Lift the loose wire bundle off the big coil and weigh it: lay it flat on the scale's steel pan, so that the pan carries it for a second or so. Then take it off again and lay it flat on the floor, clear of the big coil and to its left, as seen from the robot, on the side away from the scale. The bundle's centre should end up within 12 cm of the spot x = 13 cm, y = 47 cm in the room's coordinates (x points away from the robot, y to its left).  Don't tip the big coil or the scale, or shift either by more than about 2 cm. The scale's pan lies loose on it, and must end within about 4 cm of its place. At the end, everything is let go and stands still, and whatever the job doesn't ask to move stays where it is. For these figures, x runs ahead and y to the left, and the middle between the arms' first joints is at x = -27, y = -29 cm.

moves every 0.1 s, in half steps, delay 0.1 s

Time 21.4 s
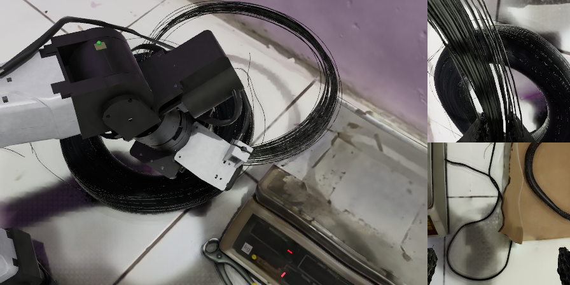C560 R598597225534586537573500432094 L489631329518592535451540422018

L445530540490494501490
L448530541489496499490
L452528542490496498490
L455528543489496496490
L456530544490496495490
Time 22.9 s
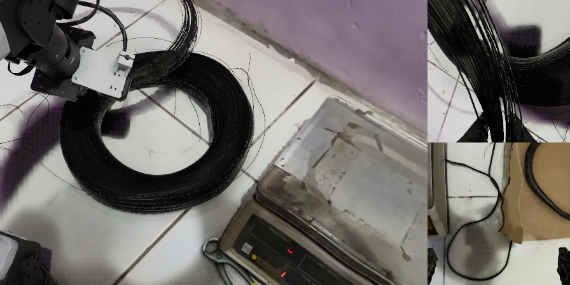C560 R598597225534586537573500432094 L446637360501593537476536410018

L477522574498498483490
L478516581500498482490
L476514585501498480490
L475518583501496480490
L475524581501496480490
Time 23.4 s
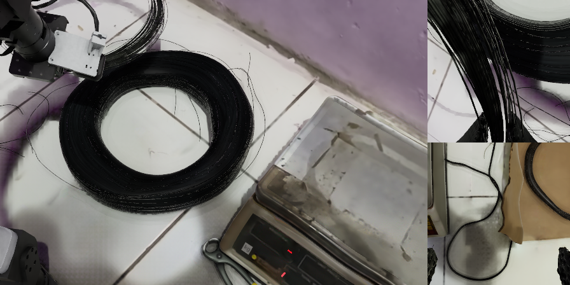C560 R598597225534586537573500432094 L433640371496594535484534407018

L474526579501496480490
L474530579500496479490
L472534580500496479490
L474542582503496479490
L475548581503498479490
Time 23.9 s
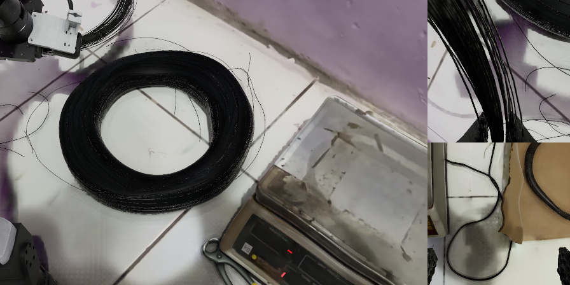C560 R598597225534586537573500432094 L420643382492594534494534406018

L480562574503498479490
L484570570503498479490
L490582565504500478490
L495588563506500479490
L504590555506502479490
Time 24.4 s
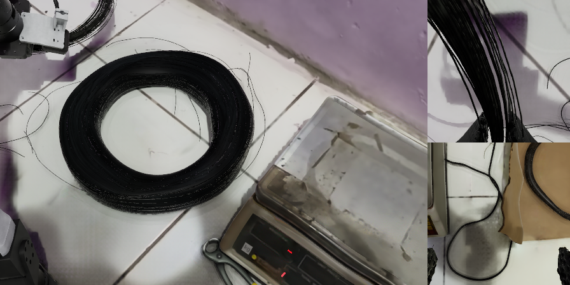C560 R598597225534586537573500432094 L410654391490594532501533406018

L511586546506504479490
L519582537506506479490
L524580524503506479490
L526580514500506479490
L528580505497508479490
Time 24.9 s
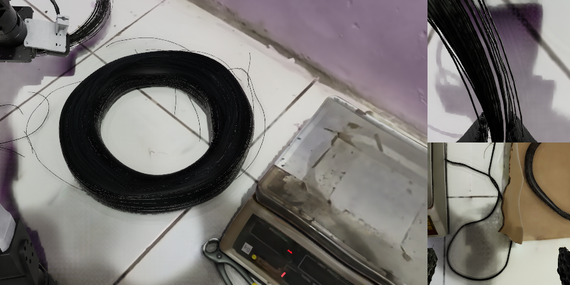C560 R598597225534586537573500432094 L407662397489593536502537407018

L528576502497508479490
L527570500497508479490
L528568502497506479490
L528568502497506479490
L530570500497506479490
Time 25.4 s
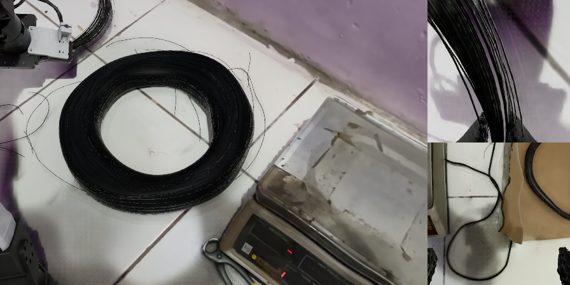C560 R598597225534586537573500432094 L407666397489592537502537407018

L528570499496506477490
L530564498494506478490
L530558498494506478490
L530554498496506477490
L530552498496506477490
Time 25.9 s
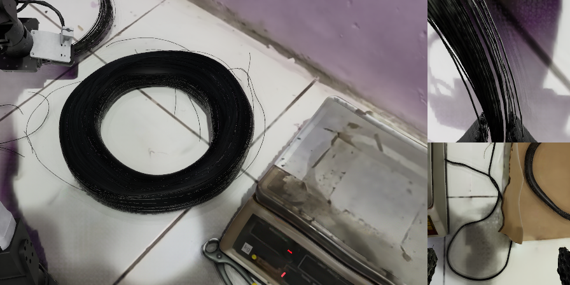C560 R598597225534586537573500432094 L407669398489592537502537407018

L530552498496506477490
L529548493496506480490
L527532492495506483490
L523512499498506486490
L522512494498504489490
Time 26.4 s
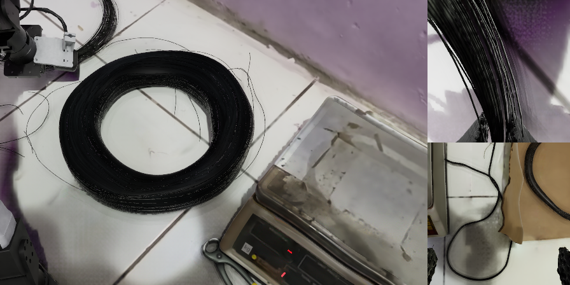C560 R598597225534586537573500432094 L408673398493593536503537407019

L519512494496504490490
L517512493496504493490
L513512491495504494490
L512512489496502496490
L509512489495502497490
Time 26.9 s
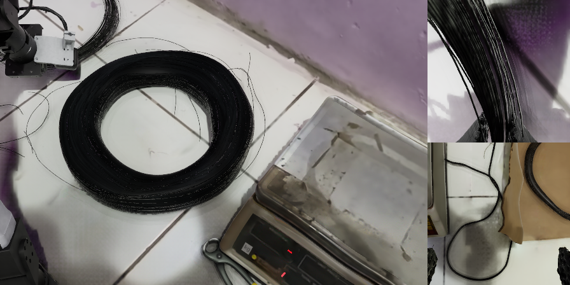C560 R598597225534586537573500432094 L409673399497593538503538408019

L506512489495502497490
L506510489493502498490
L506510489
L506510489
L505510490
L505510490
L505510490
L505510490
L505508490494500500518
L505506490496500498518
L505502490494500500523
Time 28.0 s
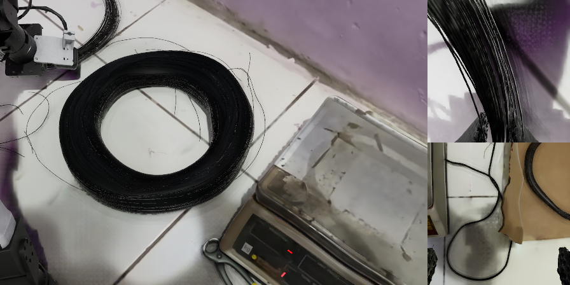C560 R598597225534586537573500432094 L410673400498592539503539408027

L503506476489500499509
L501492465486500502509
L502478453486500502505
L499450442486498502520
L499422429484498503518
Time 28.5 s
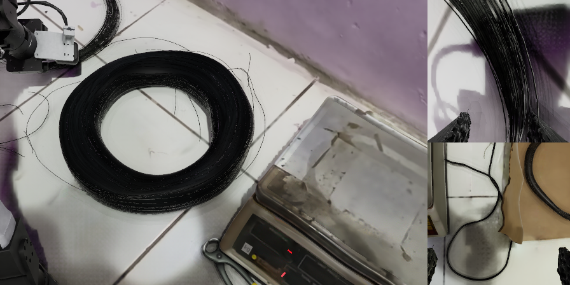C560 R598597225534586537573500432094 L411672401500591542503542409051

L495400422487498506529
L490388426490496506520
L489402433491496508519
L487422440488496508510
L486444454490496509505
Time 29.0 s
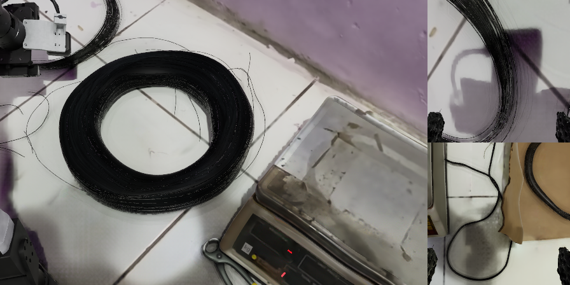C560 R598597225534586537573500432094 L413658394503592540503540408090

L482454465492496509500
L481458472495496510500
L480456478498496510500
L480454480498496510500
L481454482501496510500
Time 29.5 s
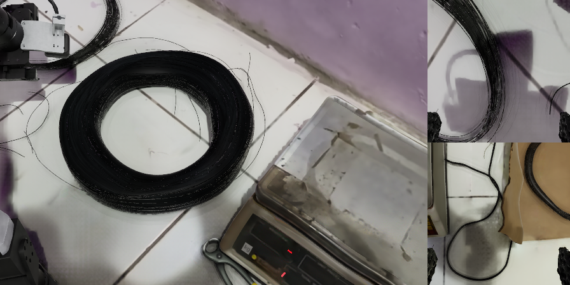C560 R598597225534586537573500432094 L413657391503593536503536407093

L481460485501496510500
L484476485498496510500
L487496488495496507500
L489508491496498504500
L493508495
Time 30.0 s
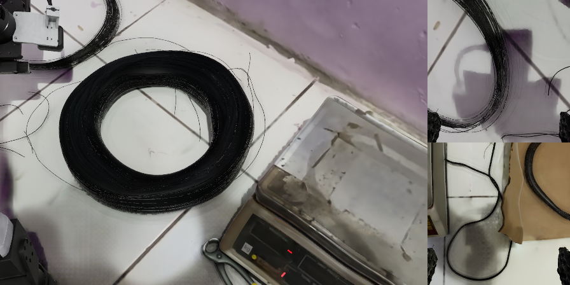C560 R598597225534586537573500432094 L412651389499593538503538407093

L496508498
L496506498
L499506499
L499506499
L501508499
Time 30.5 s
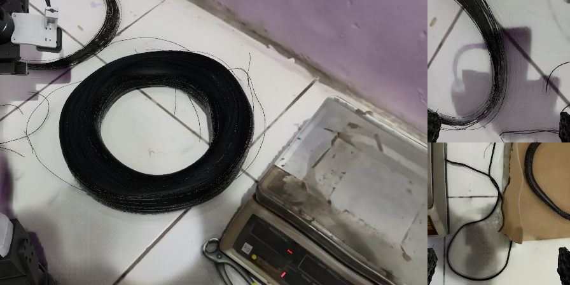C560 R598597225534586537573500432094 L411651389498593537503537407093

L503508497
L503508497
L503508497
L503508497
L502506496
L501506499
L501504499
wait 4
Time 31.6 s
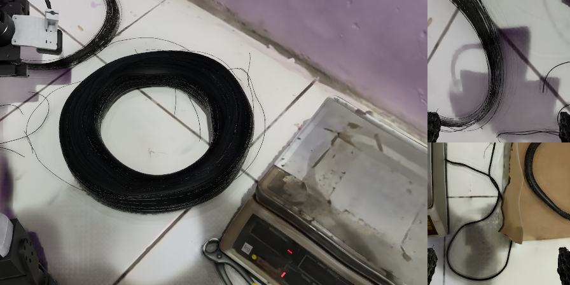C560 R598597225534586537573500432094 L411652388498593536503536407093

hold
hold
hold
hold
hold
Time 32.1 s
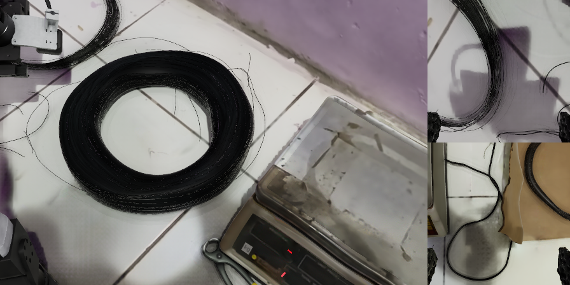C560 R598597225534586537573500432094 L411652388498593536503536407093

hold
hold
hold
hold
hold
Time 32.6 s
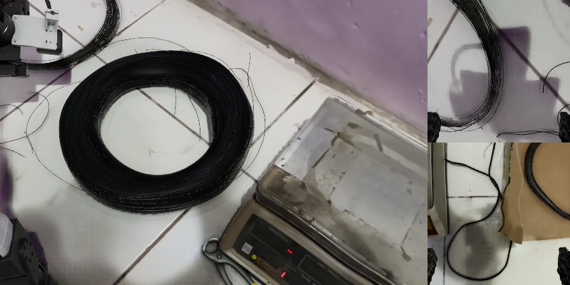C560 R598597225534586537573500432094 L411652388498593536503536407093

done
